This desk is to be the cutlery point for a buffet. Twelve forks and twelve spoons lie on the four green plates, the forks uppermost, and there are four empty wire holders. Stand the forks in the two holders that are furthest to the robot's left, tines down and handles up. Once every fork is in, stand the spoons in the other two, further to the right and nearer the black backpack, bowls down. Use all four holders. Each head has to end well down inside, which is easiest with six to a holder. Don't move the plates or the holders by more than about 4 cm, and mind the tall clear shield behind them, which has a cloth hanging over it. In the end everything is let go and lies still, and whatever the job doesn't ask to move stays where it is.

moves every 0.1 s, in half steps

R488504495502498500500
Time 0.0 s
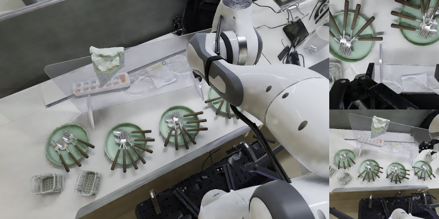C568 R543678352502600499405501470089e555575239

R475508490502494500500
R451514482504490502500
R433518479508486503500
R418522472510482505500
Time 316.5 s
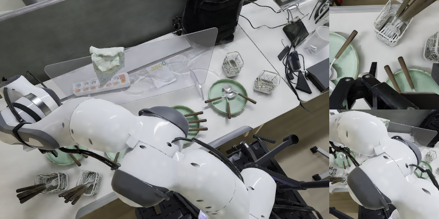C568 R402711285520589460410501457085e493613265

R463544561533448521507
R463542559530448522500
R473534544523460516500
R479532539521464516500
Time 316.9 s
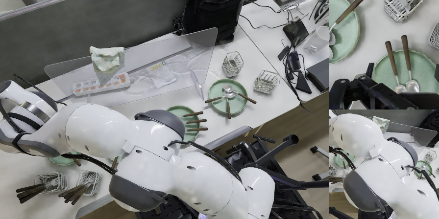C568 R397715293517595476420500441089e491614264

R485532535519466513500
R489530533517466513500
R494526526515470511500
R496520520513472509500
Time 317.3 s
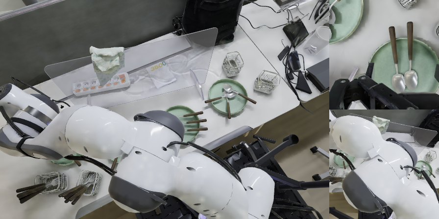C568 R394718297513598484426499432089e491614263

R499516518513474509500
R499514516513474509500
R503510514512476507500
R505508512510478507500
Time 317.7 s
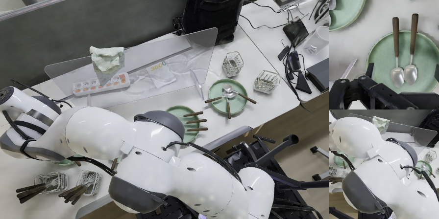C568 R393720300510599489431499427089e491613263

R505506512510478507500
R507506509508482505500
R510504505506484502500
R510502501506486500500
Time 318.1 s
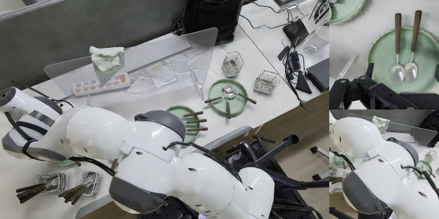C568 R392720301508599491434499425089e491613263

R510502501506488500500
R510502501506488500500
R508504501504488500500
R508502499504490500500
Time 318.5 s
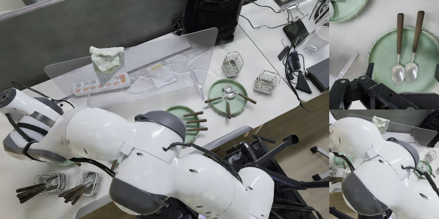C568 R393721301508599492436499423089e492612262

R506500498502494500500
hold
hold
hold
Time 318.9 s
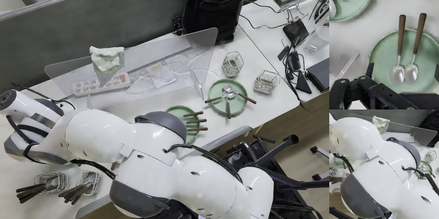C568 R394720301508599494438500421089e492611261

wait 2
R496502500
R496502500
R496502500
R496502500
R496502500
R496502500
R496502500
R496502500
R496502500
R496502500
R496502500
R496502500
R505516490504500504460
R514530479507500511460
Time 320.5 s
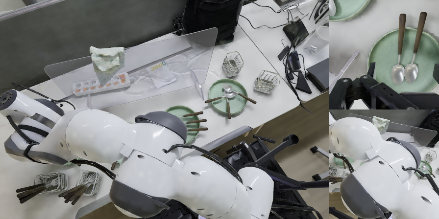C568 R393721301507600494438500421080e492611261

R529548466513500515460
R545554455517500517461
R560550448519502517471
R568544449519502517481
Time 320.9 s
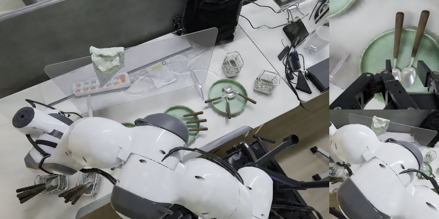C568 R394732296497600501439499421039e493608259

R572540453517502517492
R571542457517502515500
R565542465515504513500
R556540472513504511500
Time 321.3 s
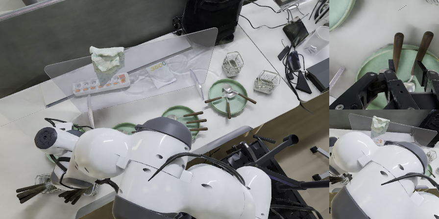C568 R400741290488599508439499421036e495605255

R546532477511504509500
R535524487508502507500
R527520494506502504500
R520516498
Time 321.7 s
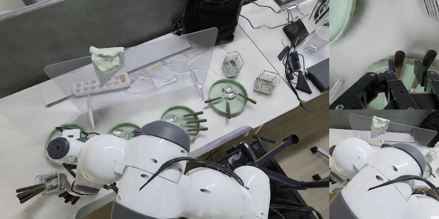C568 R403746287485598511439499421036e494605253

R516518501
R512516501
R510518501
R508520501
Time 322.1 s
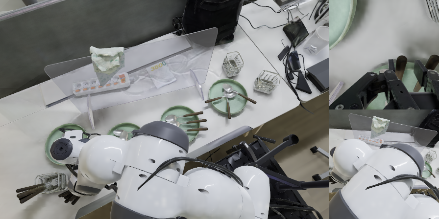C568 R404748287484598511439499421036e493606254

R508522503
R506516502
R506512502
R504506504
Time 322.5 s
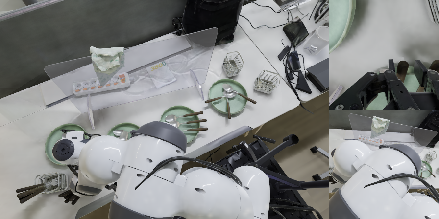C568 R405750287484598511439499421036e492607254

R504502504
R504500504
R504500504
R502502502
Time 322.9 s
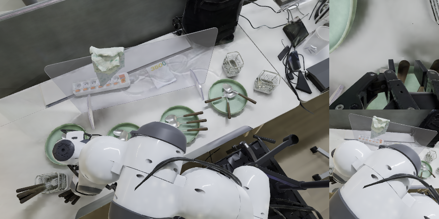C568 R405750288484598512439499421036e492607254

hold
hold
hold
hold
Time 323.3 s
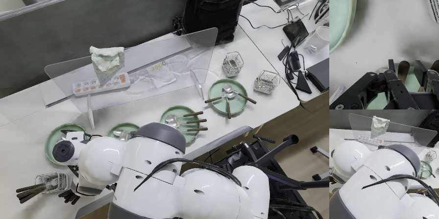C568 R405751288484598512438500421036e492607253

hold
hold
R502498500502500500464
R502498500502500500464
R502498498500500500468
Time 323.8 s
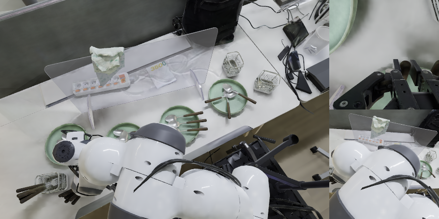C568 R405751288484598513438500421019e492607253

R502498498500500500478
R502498498500500500485
R502498498500500500485
R502498498500500500485
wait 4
R502490498
R502482498
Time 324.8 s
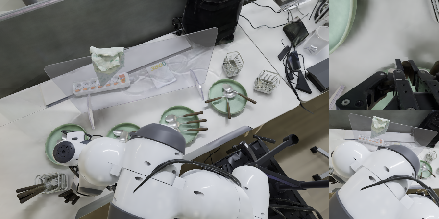C568 R405751288484598513438500421015e492607253

R504466500
R504452502
R516434507498506498490
R529422512496510494490
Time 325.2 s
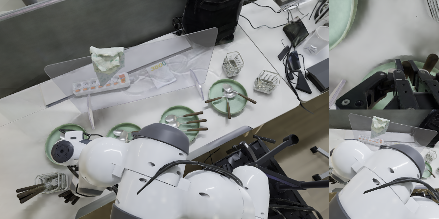C568 R405746288483598513438500422015e494604252

R564414527491524489490
R593410539485536485490
R607422542483540485490
R609434540483540487490
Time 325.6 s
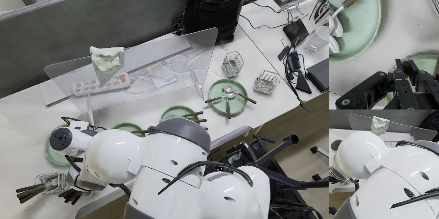C568 R416735294491599511426501433015e503596252

R600448532483536489490
R594456527483536489490
R590460527481536491490
R584462526483536493490
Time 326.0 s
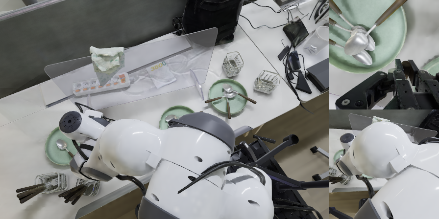C568 R428731299498600506416501445015e510591253

R584460528483536493490
R584460528482536495490
R580460524480536495490
R580460526480536496490
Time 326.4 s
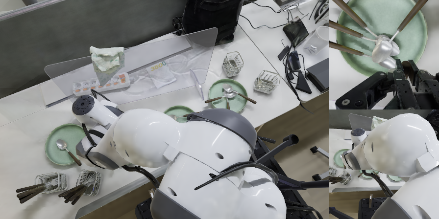C568 R442726306502600499407501463015e517587254

R580458526480536496490
R576458526482534499490
R576458526482536499490
R576456526482536501490
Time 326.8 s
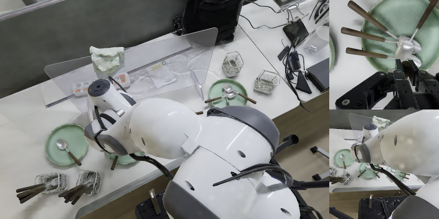C568 R455722312504600491402502480015e523584255

R574456526482536501490
R574456526482536503490
R574454528482538503490
R570456525482536503490
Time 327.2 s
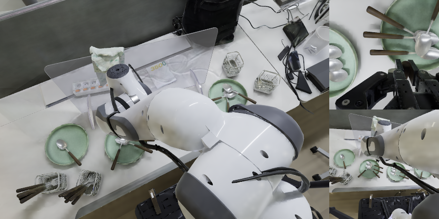C568 R466719317502599485400502496015e528582255

R570454527482536505490
R570454529481536507490
R566454529483536507490
R568454531483536507490
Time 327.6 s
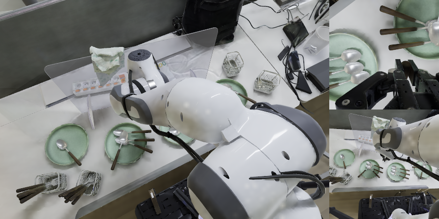C568 R480714323498597477401502517015e534581256

R566454531483538507490
R564454531483536509490
R564454535485536509490
R563452537485536511490
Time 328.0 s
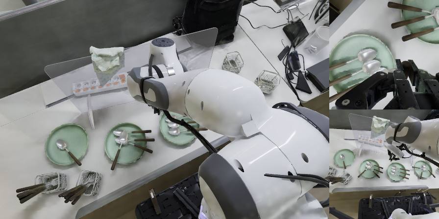C568 R493710328492596472406502535015e539580256

R559452539485536511490
R559450543485536511490
R557450548487538513490
R554450550487536513490
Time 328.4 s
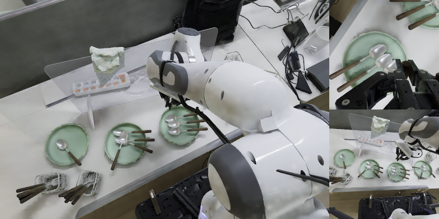C568 R505706334483593469414502552015e543579257

R556450552487536513490
R558450555487536513490
R556452556489536513490
R558456561489536513490
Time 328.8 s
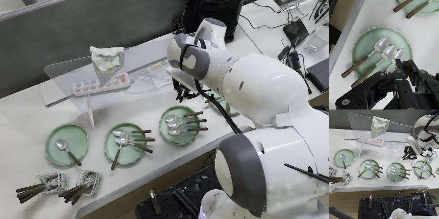C568 R515701339474591468424501565015e546579257

R557458565489536513490
R557462566489534513490
R559466571489534515490
R561468575489534515490
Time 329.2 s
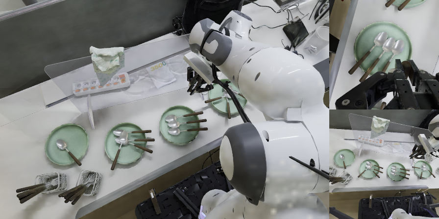C568 R527696346462588471439500579015e549580260

R560470577491534515490
R562472579491534515490
R562472581491534515490
R562472583491534515490
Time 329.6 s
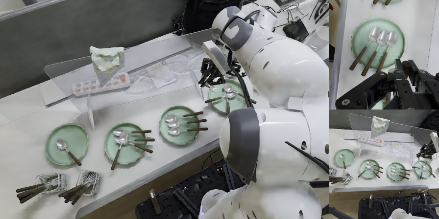C568 R538693354452584476455500589015e550582265

R562474587493532516490
R563474589495532516490
R563476589495532516490
R563478591495530518490
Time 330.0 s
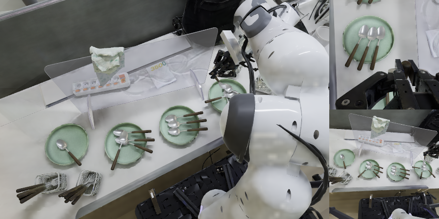C568 R549690363443580483472500596015e551585272

R563480591495530518490
R563482593497530518490
R563484595497530518490
R563484597499528518490
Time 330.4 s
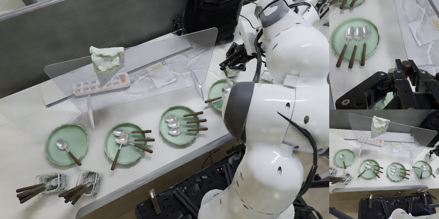C568 R559688372436577492488500599015e554588278

R563484597499528518490
R563486599501526518490
R563488599501526518490
R561490599501526518490
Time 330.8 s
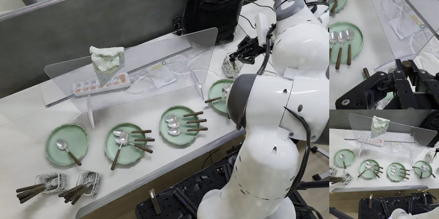C568 R571687383430572504507500600015e558594286

R559492601502526520490
R554494602502524520490
R554496604504524520490
R548498604504524520490
